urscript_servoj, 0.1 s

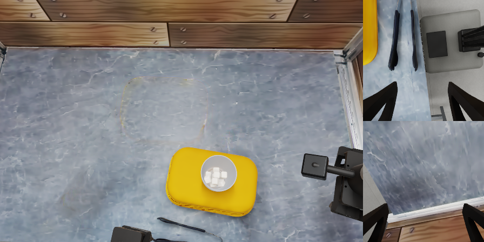R joints -69 83 -83 -116 11 35 -52, 328 -339 171, 0 0 -100, 96 -27 0, 87. L joints -62 71 -104 -146 9 41 -22, 175 71 136, -1 -35 -94, -99 13 -3, 59. Camera 254 -24 777, 33 4 -94, 4 -100 -3
servoj([-1.2077, 1.4526, -1.4573, -2.0207, 0.1900, 0.6041, -0.9145]) # right
rq_move(8) # right
servoj([-1.0846, 1.2404, -1.8172, -2.5403, 0.1490, 0.7191, -0.3872]) # left
rq_move(87) # left

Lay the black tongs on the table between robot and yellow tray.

halt
